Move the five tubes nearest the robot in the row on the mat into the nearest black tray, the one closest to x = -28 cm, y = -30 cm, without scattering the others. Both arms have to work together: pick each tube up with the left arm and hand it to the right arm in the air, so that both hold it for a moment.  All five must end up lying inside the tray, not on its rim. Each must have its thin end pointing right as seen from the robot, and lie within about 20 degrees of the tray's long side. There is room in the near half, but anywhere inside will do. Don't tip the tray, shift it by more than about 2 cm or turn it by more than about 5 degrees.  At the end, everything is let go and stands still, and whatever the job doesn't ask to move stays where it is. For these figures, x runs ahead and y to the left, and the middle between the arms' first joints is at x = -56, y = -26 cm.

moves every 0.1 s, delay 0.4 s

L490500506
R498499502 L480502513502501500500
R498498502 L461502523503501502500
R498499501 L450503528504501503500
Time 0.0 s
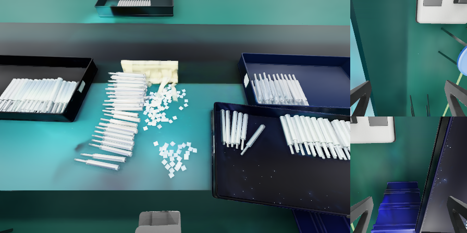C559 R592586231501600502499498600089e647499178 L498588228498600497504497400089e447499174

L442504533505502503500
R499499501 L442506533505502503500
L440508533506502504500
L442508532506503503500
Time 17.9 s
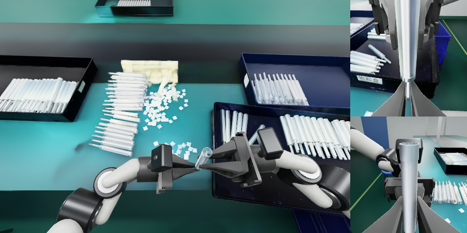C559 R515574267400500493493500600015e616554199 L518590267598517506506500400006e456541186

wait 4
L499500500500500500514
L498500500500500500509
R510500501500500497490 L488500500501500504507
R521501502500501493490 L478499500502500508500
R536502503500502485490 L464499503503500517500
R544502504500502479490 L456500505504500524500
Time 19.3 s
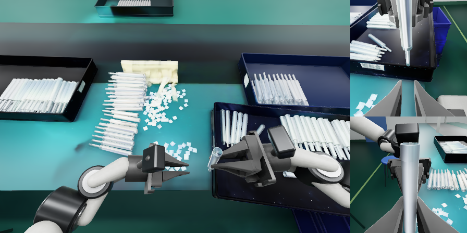C559 R526576267402519494494502600015e625545198 L508591267593537505504504400014e452533185

R561509504500501473490 L445505516505500529500
R561509503500501474490 L444506517505500529500
R560512503500502474490 L444507518505499528500
R559514503499502473490 L447508519506500528500
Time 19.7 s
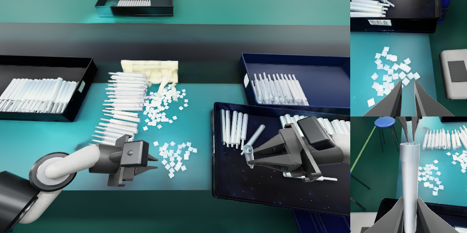C559 R549579270415553497499504600015e635528197 L487592271570571508498512401014e449522185

R555516503499501473490 L451511518506500528500
R553517504499501474490 L455512518505500528500
R551521505499502474490 L458513518505500528500
R546524503499502474490 L460514518506500528500
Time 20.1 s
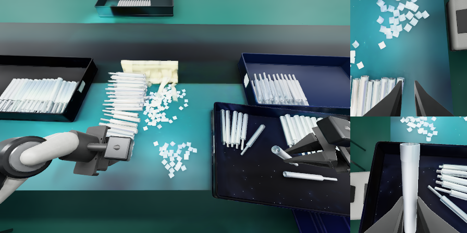C559 R570584272437577499503504600015e639517195 L467595276540591512492516402014e449517186

R536527503499502475490 L466516516506501527500
R528529503498501476490 L469518514505501527500
R520532502499501484490 L475520513504500521500
R512533501499500492490 L480521512503500515500
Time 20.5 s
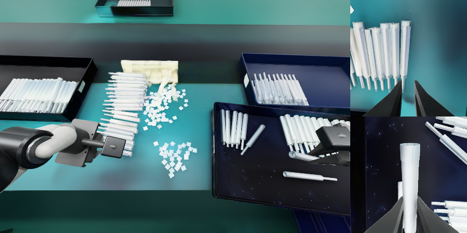C559 R592592273471596500507502600015e638512196 L448600283500598518484518403014e452517190

R507528501 L487522507501500508500
R503524499 L493523503
R498513500 L498514502
R498505501 L500506501
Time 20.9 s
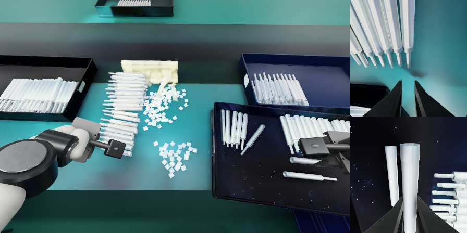C559 R604605275500600500509500600014e633514201 L434607289464590525476517404014e457522195

R499501502 L501502500
L499502499
L498501499
L499502499
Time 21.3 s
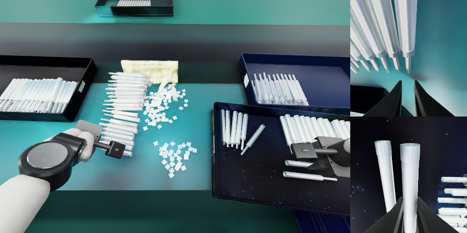C559 R605611274501600498509502600014e632518202 L432612290462589525476516404014e460526198

L498501499
L499501499
hold
hold
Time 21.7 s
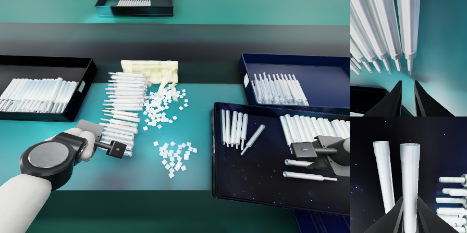C559 R605611275501600499509501600014e632518202 L432612290462589525476517404014e461526198

hold
R500506500 L499507498
R500512499 L499514497
R499515498 L500517498
R499514498 L504515500
R499509500 L505509503
R499506500 L504506504
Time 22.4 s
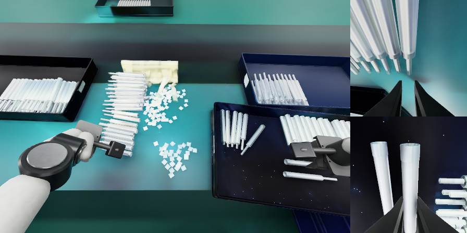C559 R605613275501600499509501600014e631519202 L431614290462589525477517404014e461527198

R499503500 L503505502
L503505501
L502502501
R500502499
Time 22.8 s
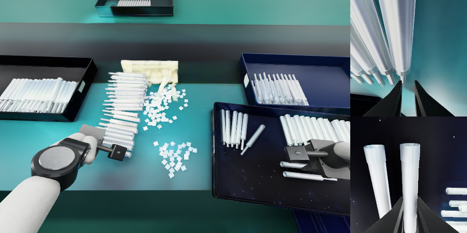C559 R605617275501600499509501600014e630522202 L431618290462589525477517404014e463530200

R500501499
hold
R500501498
R500500499500500500517 L501500501500501500486
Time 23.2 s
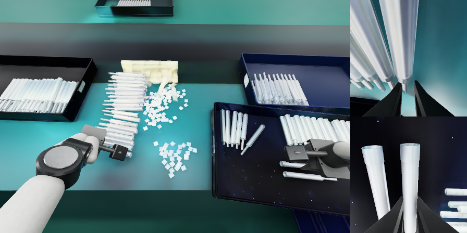C559 R605617275501600499509501600014e630522202 L432619290462589525477517404014e464531200

R500498499500500500517 L500500500500501500486
R499488499500500500515 L500500500500500500495
R499476500 L499500500500500500495
R490459500500500506500 L500488497500500499495
R486445501500500511500 L501475494
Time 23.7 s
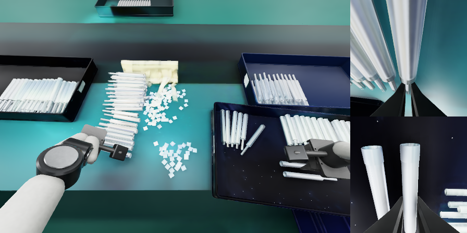C559 R605618275501600499509501600028e631521202 L432619291462589525476517404006e464530200

R479446501501499519500 L506463489498498489495
R473452499501498525500 L507453488496496480495
R468462495500498527500 L516456485495497475495
R464471491499498527500 L526464483495497473495
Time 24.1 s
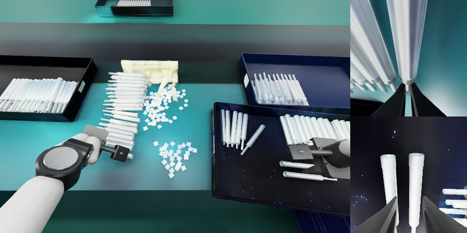C559 R601609274495600498508502600030e633518201 L434618290465590526474517405006e462529199

R455475491500498528500 L538474479494498471495
R450476493500498528500 L544479478493498471495
R447478494501497528500 L550485477493498471495
R444480494501497528500 L554489477493498471495
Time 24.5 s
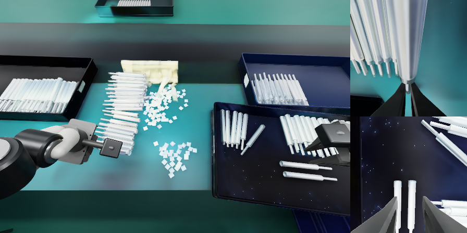C559 R586589274457590499505503600030e639514196 L442601284496598520485519403006e453518191

R439484492500497528500 L558493477493498470495
R435485492500497529500 L561495478493499470495
R435486493501497530500 L564498480492499470495
R437488494501497529500 L565500481492499470495
